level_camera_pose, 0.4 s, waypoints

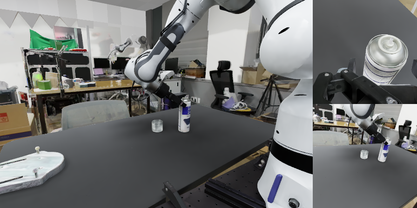R 138 212 842, 81 58 14, 20 -3 -98, 87. Camera 358, 0 24 97, 100 0 0
R535553460581558514520497402087

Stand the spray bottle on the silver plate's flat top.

R538555460580557517521500402088
